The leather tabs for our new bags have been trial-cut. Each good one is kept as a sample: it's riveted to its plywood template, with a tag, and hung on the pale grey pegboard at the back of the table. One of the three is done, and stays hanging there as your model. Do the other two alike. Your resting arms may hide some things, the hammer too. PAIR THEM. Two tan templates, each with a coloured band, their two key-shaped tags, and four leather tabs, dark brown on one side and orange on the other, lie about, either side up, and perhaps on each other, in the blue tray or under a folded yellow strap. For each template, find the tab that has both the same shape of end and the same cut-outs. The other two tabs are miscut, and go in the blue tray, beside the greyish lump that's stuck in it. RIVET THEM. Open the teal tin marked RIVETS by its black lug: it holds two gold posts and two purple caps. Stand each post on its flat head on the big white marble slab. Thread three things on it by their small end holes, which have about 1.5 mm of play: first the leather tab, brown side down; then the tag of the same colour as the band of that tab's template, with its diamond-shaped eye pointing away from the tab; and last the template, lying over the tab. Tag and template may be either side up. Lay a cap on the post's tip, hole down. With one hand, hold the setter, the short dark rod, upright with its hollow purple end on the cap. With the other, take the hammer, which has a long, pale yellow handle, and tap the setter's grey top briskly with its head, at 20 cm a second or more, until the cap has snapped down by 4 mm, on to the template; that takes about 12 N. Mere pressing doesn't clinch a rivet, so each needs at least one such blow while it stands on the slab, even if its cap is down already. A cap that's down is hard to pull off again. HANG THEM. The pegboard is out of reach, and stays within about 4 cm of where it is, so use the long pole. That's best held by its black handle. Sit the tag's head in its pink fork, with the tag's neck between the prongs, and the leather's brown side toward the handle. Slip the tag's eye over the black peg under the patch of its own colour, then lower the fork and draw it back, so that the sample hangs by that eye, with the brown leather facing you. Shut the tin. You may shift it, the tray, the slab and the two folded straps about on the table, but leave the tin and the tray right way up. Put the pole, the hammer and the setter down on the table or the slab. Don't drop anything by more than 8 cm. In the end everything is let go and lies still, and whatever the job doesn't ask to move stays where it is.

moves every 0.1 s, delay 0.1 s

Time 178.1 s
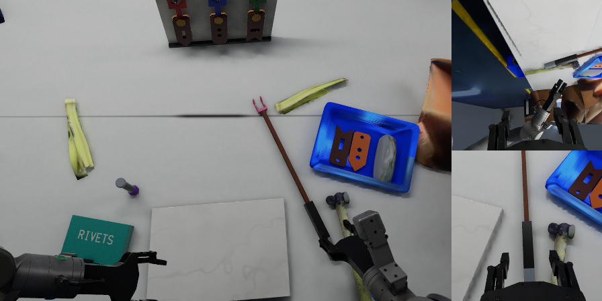C572 R559687262475574562592499538057e623627157 L468652235571570489516499599061e383597173

done
